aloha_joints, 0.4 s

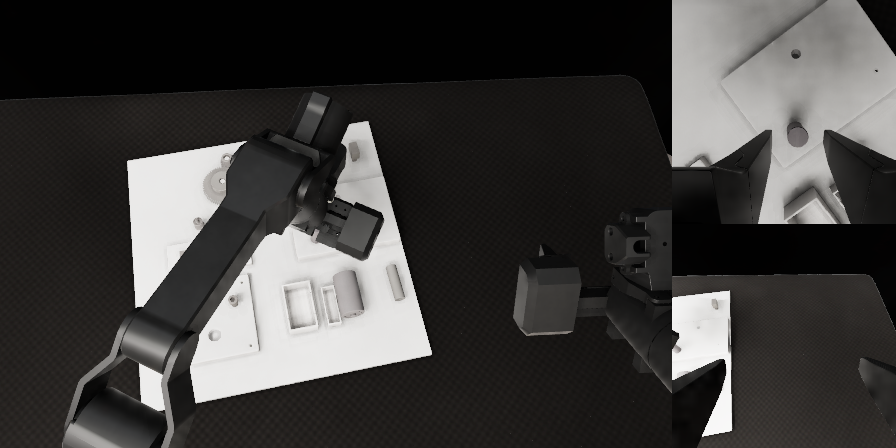R joints 1 69 73 -44 -1 -1, 347 -244 288, 76 3 -64, 4 -100 0, 86. L joints -25 136 125 -60 0 0, 484 20 82, 28 -12 -95, -43 -90 -1, 34. Camera 146 0 778, 43 -1 -90, -1 -100 1
[-0.443, 2.380, 2.174, -1.054, -0.006, 0.001, 0.39, 0.009, 1.197, 1.271, -0.773, -0.023, -0.018, 1.00]

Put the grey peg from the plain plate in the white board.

[-0.442, 2.375, 2.087, -0.967, -0.004, 0.003, 0.39, 0.009, 1.197, 1.271, -0.773, -0.023, -0.018, 1.00]
